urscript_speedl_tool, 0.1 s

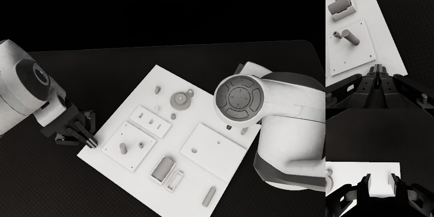R 205 650 368, 28 86 42, 84 0 -55, 37. L -194 740 321, 47 84 -27, -77 24 -59, 1. Camera 771, 0 87 50, 100 0 0

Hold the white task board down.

speedl(in_tool([0.024, -0.135, -0.034, 0.01, -0.32, 0.02]), a=5) # right
rq_move(120) # right
speedl(in_tool([0.000, 0.000, 0.000, 0.00, 0.00, 0.00]), a=5) # left
rq_move(255) # left
